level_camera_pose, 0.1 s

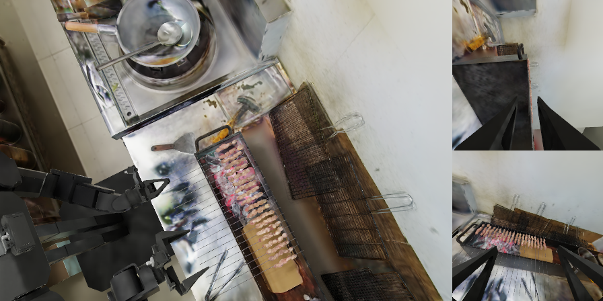R -83 755 -129, 85 33 41, 51 -29 -81, 99. L -221 1037 57, 89 0 46, 3 -100 -6, 33. Camera 1289, -1 99 16, 100 1 0
R479689218585533541551471419099 L445759264589500546503400494033

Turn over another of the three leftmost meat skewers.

L443759266589499546502400495028
